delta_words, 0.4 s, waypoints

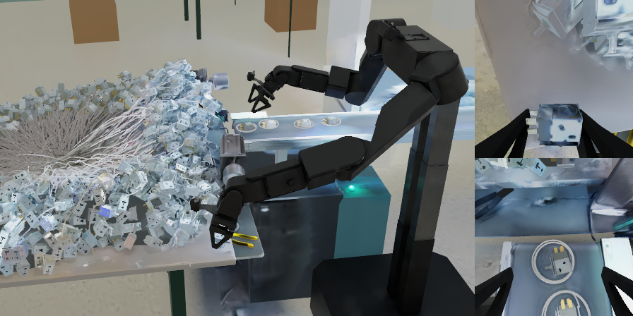R 62 960 2210, -66 75 -7, -12 -1 99, 99. L -58 1003 1357, -31 95 -2, 9 5 99, 51. Camera 1031, 0 48 88, 100 0 0

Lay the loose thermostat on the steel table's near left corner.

R near 1 tipleft 1 open 1 L right 0 tipaway 0 open 24
